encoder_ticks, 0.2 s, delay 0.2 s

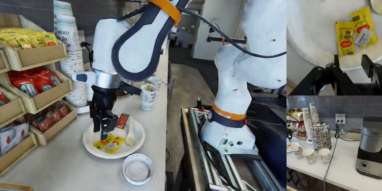R joints 22 5 -1 -146 20 158 -51, 452 184 57, 8 18 -98, -80 60 5, 44. Camera 282 516 393, 10 -88 -46, -98 -16 9
2294,2109,2042,389,2280,3848,1469,44

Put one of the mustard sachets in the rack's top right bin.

2289,2162,2055,410,2320,3869,1372,44
